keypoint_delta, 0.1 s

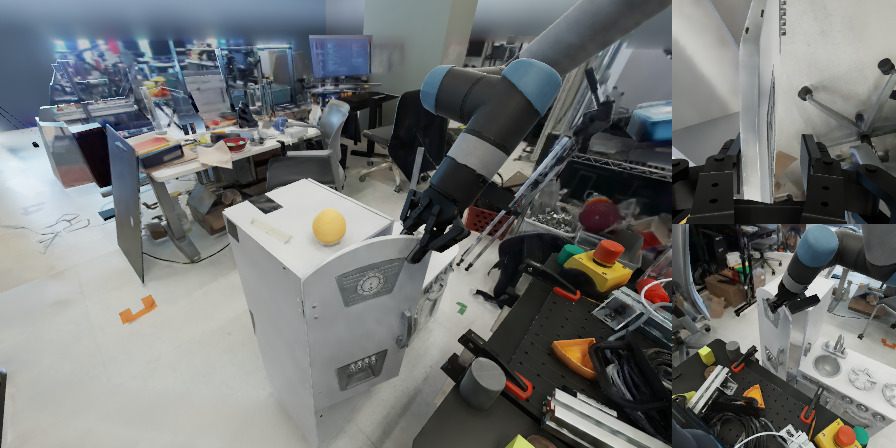R 128 299 364, -47 86 -17, 34 0 -94, 32. Camera 783, 0 57 82, 100 0 0

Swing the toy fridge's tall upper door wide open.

R513501468495495511480495516
